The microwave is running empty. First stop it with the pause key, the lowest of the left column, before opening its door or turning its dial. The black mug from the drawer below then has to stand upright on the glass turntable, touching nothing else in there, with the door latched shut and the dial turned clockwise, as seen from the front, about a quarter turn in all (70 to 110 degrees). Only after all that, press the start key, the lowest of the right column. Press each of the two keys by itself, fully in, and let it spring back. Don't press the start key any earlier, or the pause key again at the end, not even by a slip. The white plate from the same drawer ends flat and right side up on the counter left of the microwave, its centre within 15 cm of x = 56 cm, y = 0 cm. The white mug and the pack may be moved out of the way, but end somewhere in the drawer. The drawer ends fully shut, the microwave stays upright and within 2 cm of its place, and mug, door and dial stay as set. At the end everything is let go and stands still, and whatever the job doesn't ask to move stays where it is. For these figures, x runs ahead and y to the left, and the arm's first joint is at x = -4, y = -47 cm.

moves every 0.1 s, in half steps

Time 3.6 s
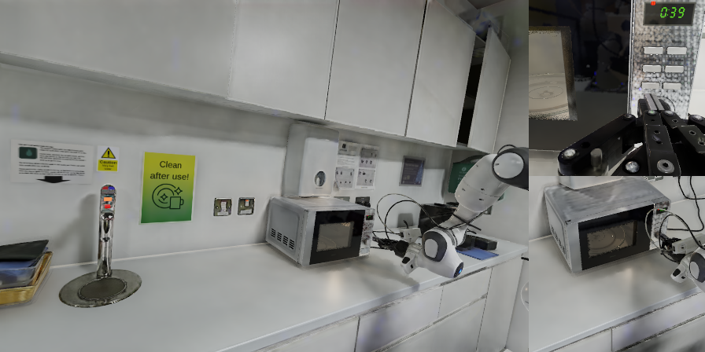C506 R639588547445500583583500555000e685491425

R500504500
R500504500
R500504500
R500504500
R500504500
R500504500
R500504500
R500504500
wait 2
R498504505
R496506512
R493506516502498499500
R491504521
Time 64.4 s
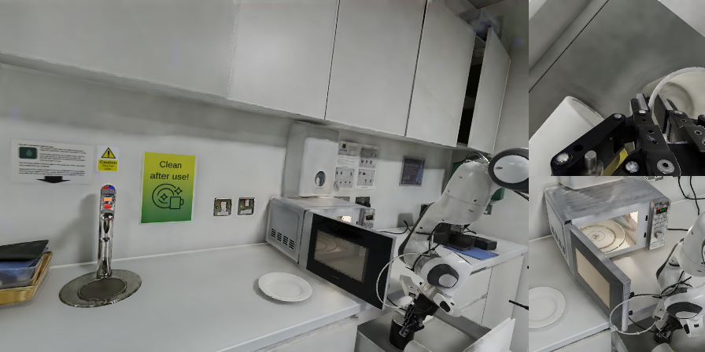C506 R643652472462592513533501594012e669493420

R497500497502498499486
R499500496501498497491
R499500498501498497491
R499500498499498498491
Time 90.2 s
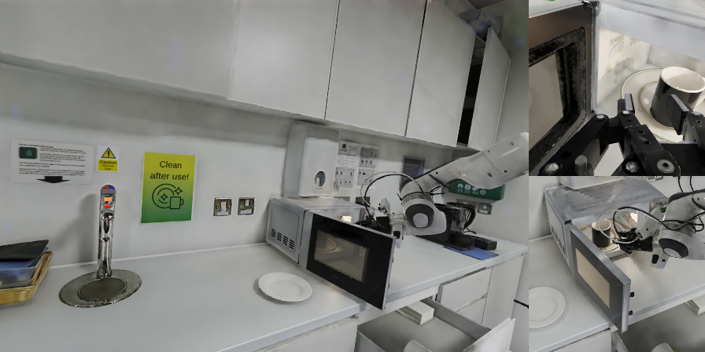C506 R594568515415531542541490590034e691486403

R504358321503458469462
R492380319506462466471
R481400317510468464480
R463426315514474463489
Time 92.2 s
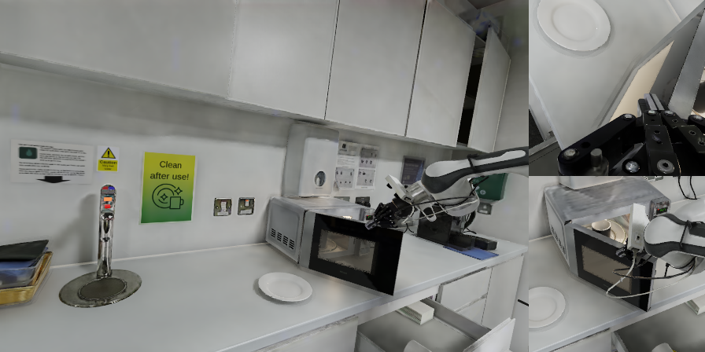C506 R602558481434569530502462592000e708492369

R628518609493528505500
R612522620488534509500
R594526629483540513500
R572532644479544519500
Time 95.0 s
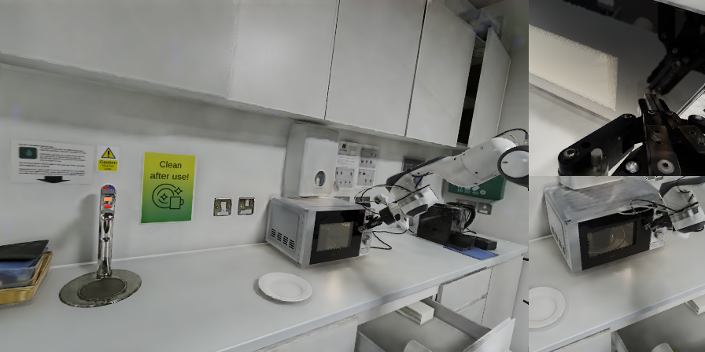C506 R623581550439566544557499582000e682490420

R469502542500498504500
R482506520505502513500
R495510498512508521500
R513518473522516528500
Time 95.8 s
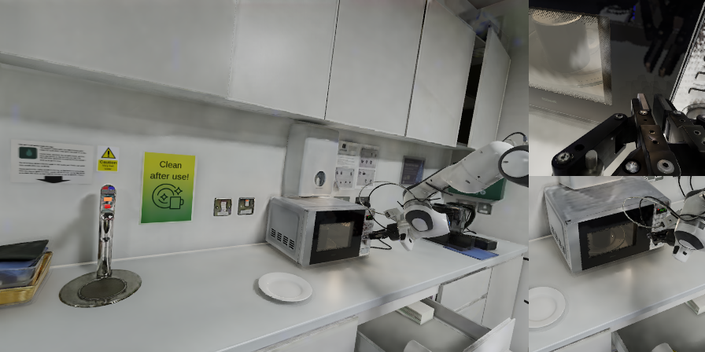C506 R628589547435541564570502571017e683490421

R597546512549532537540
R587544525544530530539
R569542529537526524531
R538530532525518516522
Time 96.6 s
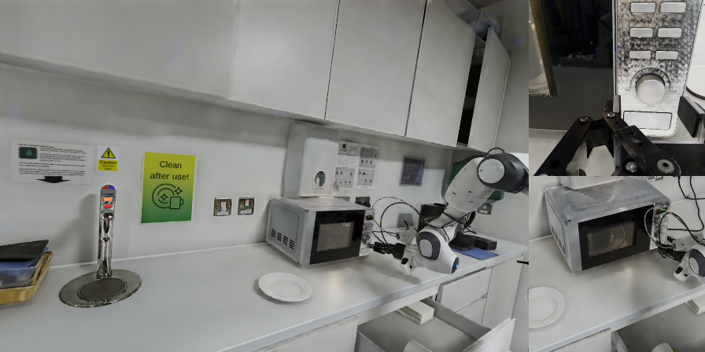C506 R640598555442512581581502558060e681495433

R477492547506504500500
R483498534
R491502521
R498504511
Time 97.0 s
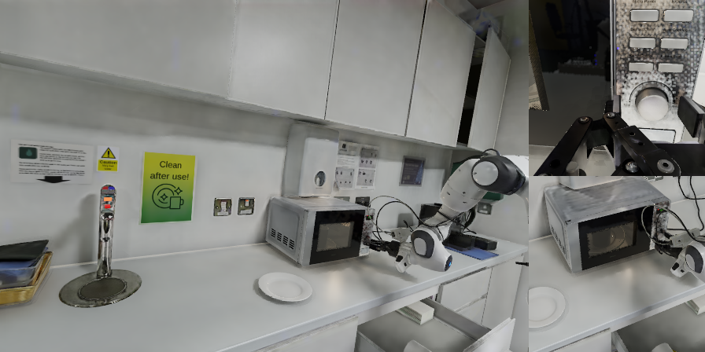C506 R637597560442511581581501558060e680497435

R500502506
R501500504
R503500503
hold
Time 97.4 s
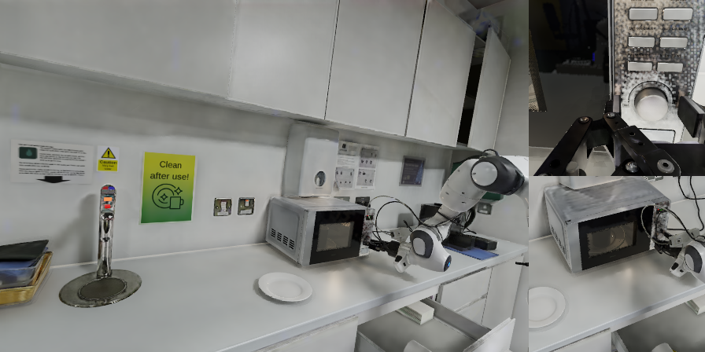C506 R637597560443510581582501557060e679497436

hold
hold
hold
hold
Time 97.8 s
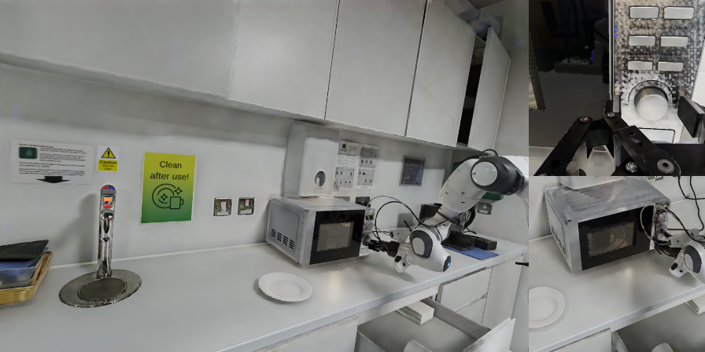C506 R637597560443511582582500557060e679497436

hold
R503498501500500500480
R504496500500500500480
R504496500500500500460
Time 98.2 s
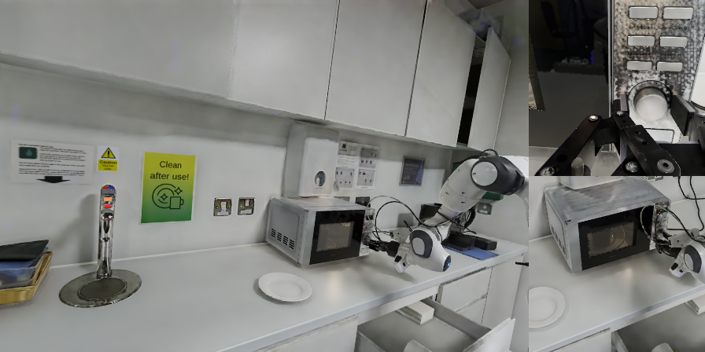C506 R637597560444511582582500557043e679497436

R503496501500500500460
R502498499500500500462
R500496500501500502470
R500496500501500502470
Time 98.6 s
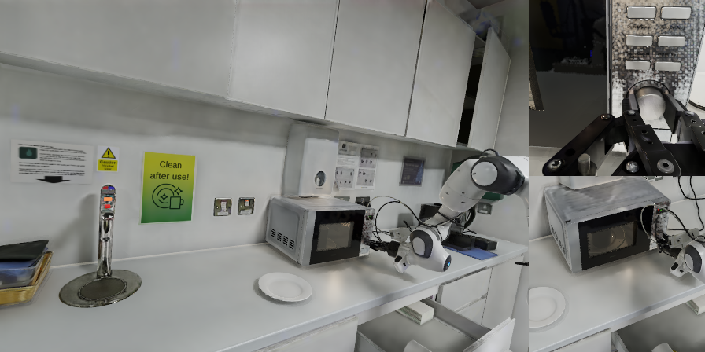C506 R638597560444511582582500557030e679497436

R500496500501500502470
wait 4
R500496500489500517490
R500496500479502534490
R500496500463506559490
R499496498451506574490
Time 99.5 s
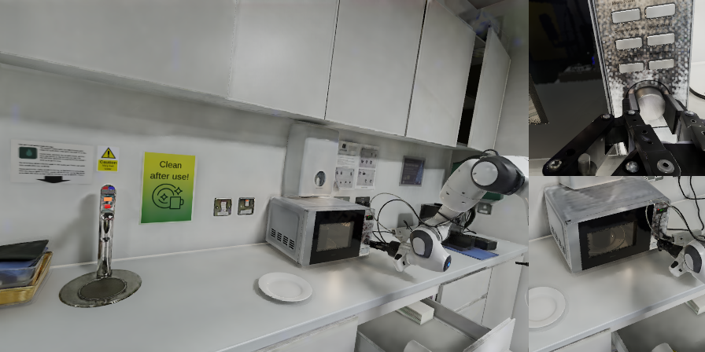C506 R638597560444511582582520554030e680497436

R499496498443508586490
R501496497441508591490
R501496497440506594490
R501496497440506594490
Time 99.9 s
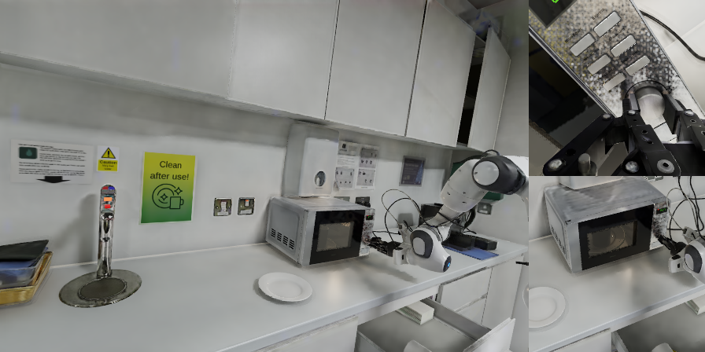C506 R638597560444510582565567536030e681497436

R501496497440506594490
R501496497438506595490
R501496497444504588490
R501496497448504582490
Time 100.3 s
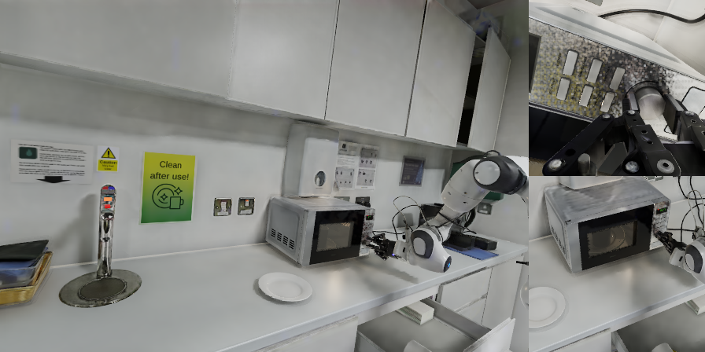C506 R638597560444509582529595509030e682497437

R501496497459502567490
R501496497469500553490e517502506
R501496497481498535490e516502507
R501496497491496521490
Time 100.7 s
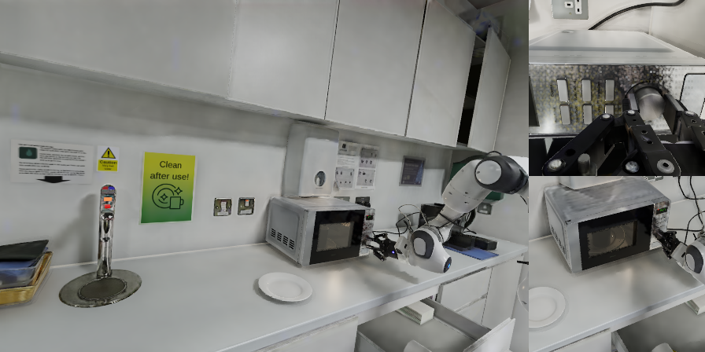C506 R638597560444509582505600493031e684497437

R501496497496496512514
R501496497498496507513
R501496497500496506513
R499496496500496504507
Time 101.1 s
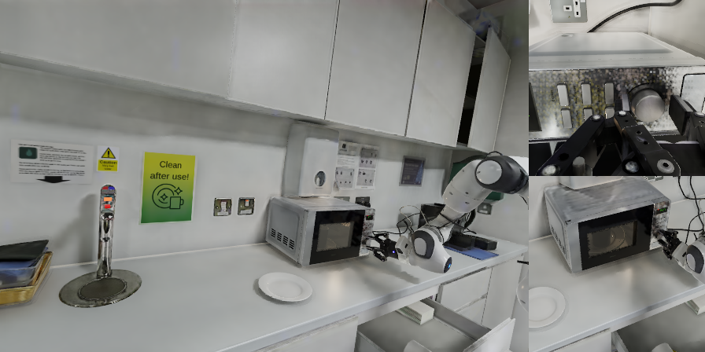C506 R638597561444508582503600492044e684497437

R496496495500496504500
R496498495
R496500495
hold
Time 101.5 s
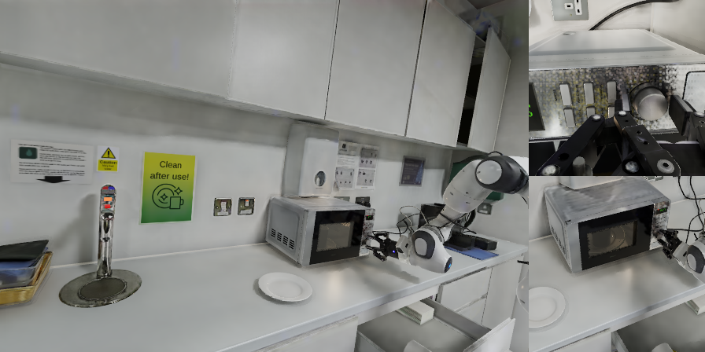C506 R638597560442507581501600492044e685497437

hold
R501502497
R501504497
R512502480
R521502464
R530492461504500500500
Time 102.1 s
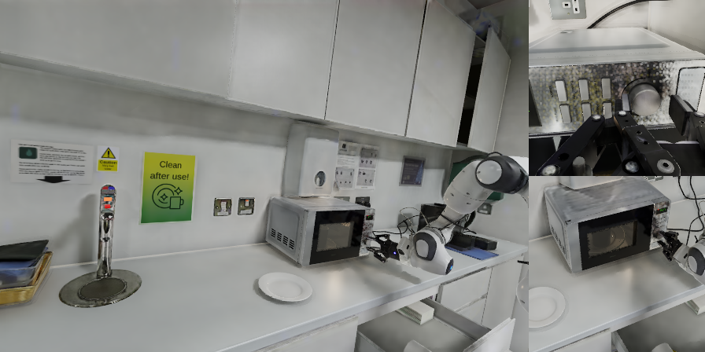C506 R639598558442507581500600491044e685497437

R535478459508502499500
R537454475513506499460
R534436489519508499460
R530432499516508498460
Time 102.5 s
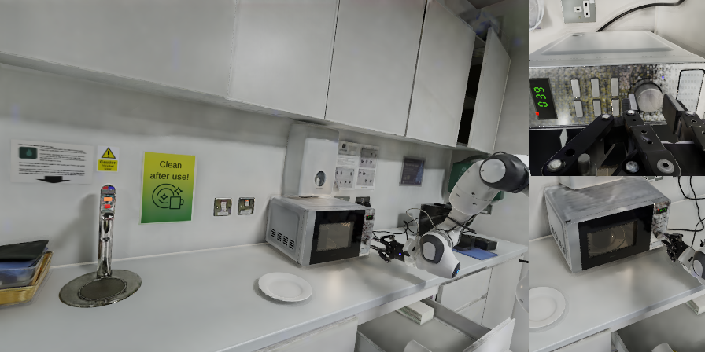C506 R643595556442502582498600496026e686496435

R527436503512506498469
R520452501507506497479
R514468497505504496488
R510480494
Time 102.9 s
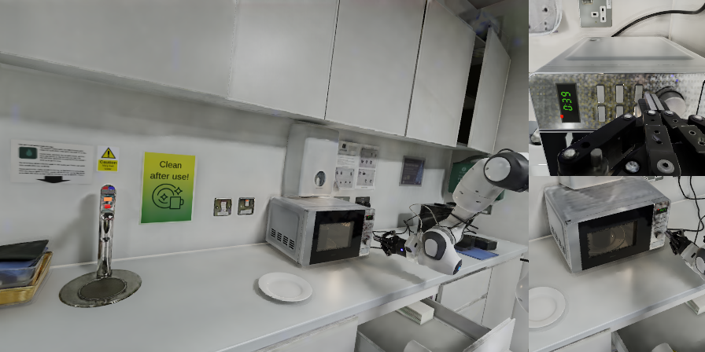C506 R645589557443499582498600500000e687494432

R509488495
R509490495
R509490495
R509490495
R505492496
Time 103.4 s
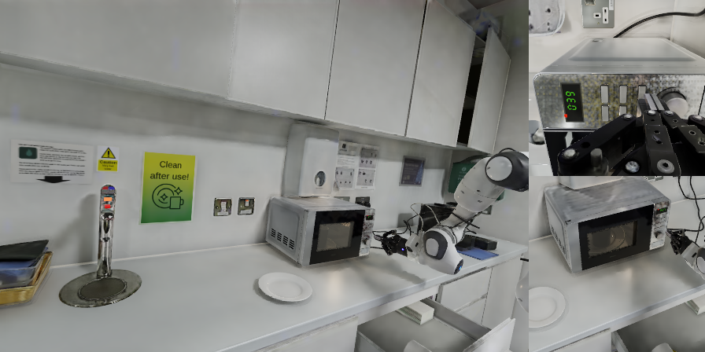C506 R646588556444499583499600500000e687494431

R503496497
hold
hold
R498504501
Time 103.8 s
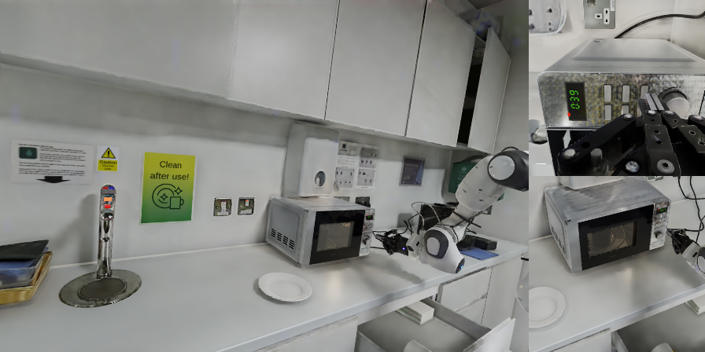C506 R646587556444500583500600500000e688493430

R497504503
R497502503
R497502503
R497502503
hold
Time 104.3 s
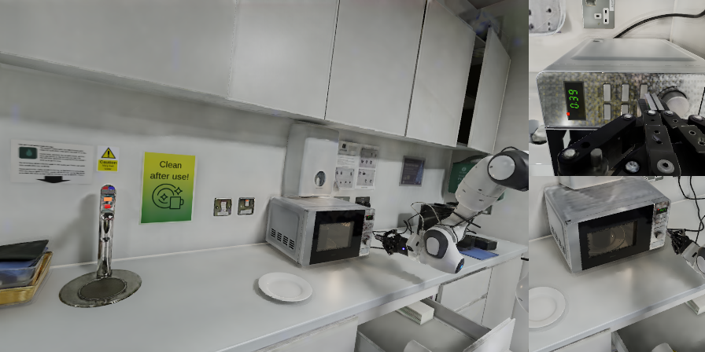C506 R646587556444500583500600500000e687493430

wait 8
R497502508
R494504513
R494504517
R491506521
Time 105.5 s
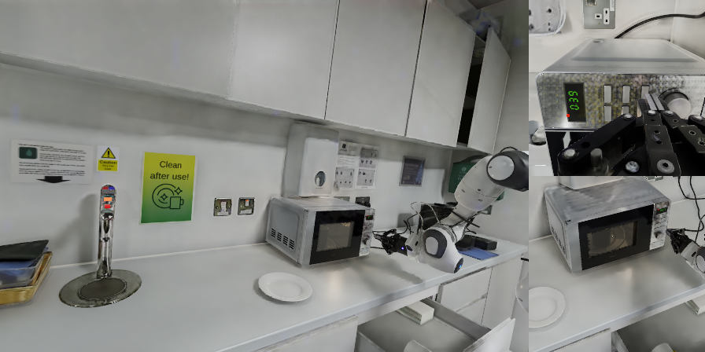C506 R645587557444500583500600500000e687493431

R492506523
R491508521
R491506521
R489506521
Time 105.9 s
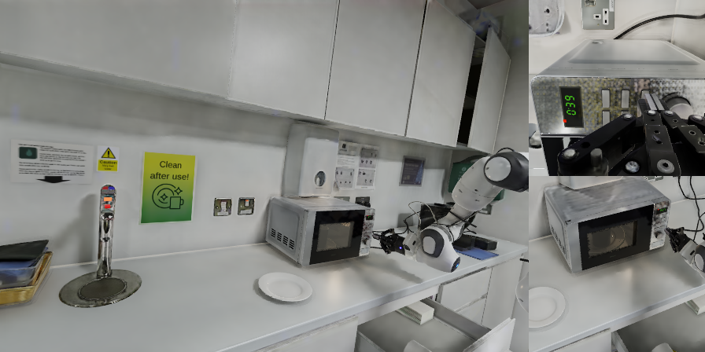C506 R644588559444500583500600500000e687494432

R491506521
R489504521
R489504521
R489504521
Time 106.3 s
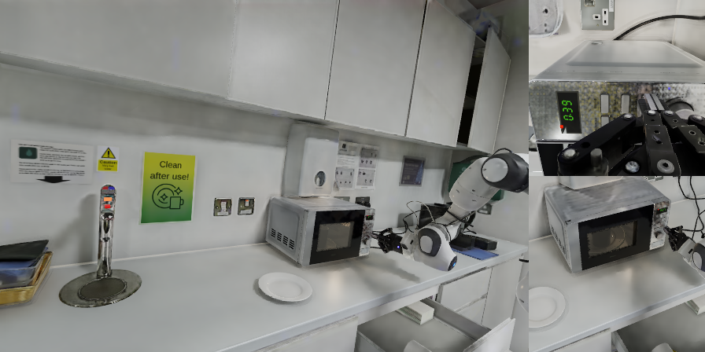C506 R643588562444500583500600500000e686495434

R488504520
R489504521
R487504522
R487504522
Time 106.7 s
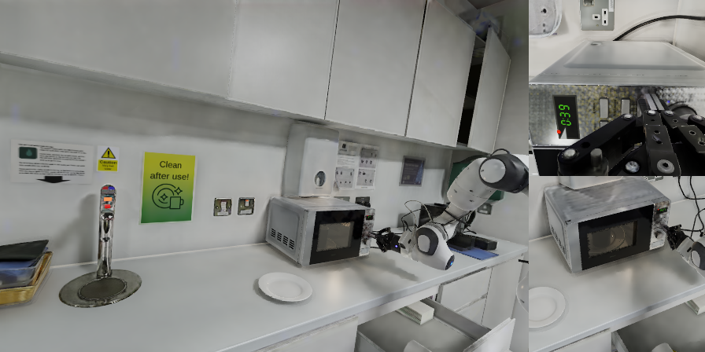C506 R642588563444500583500600501000e686496435

R486504525
R500500500
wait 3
R518498474
R535496446
R558496418501498497500
R575488394504496494500
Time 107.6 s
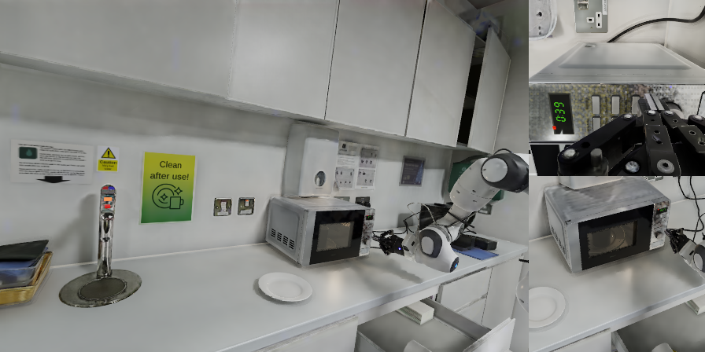C506 R646590559445502584502600498000e687495433

R598490377512490480500
R616496366520484469500
R632508357526480456500
R641518354529476446500
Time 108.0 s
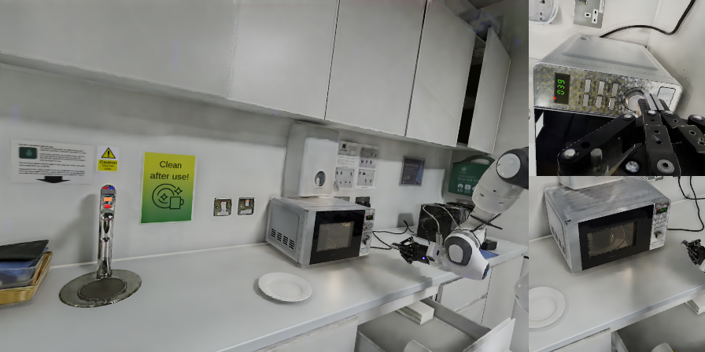C506 R665594544441508580521597506000e693491425

R642526351529474442500
R638526353531472441500
R635526356531470441500
R630526358533470440500
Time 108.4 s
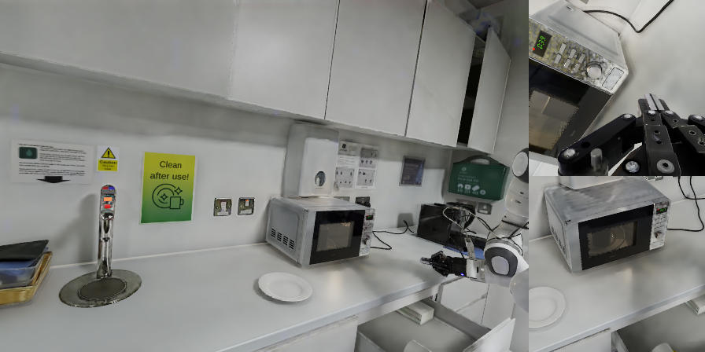C506 R690602525436520574552583522000e700489418

R626528359532470443500
R622530359528470444500
R615534357526470449500
R610536357523470453500
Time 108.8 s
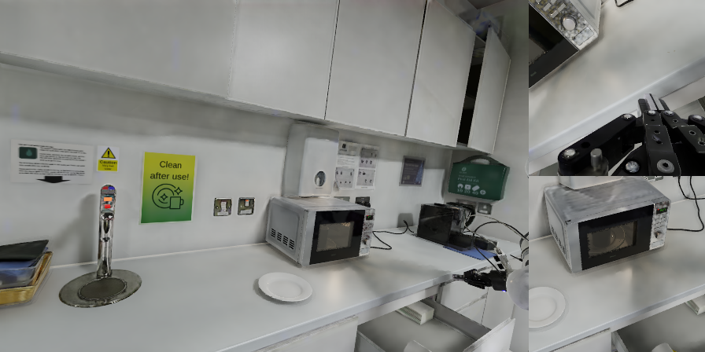C506 R713610506435534568572558539000e706489414

R606540357520472456500
R606546358518472457500
R607552360516472458500
R610558363513472456500
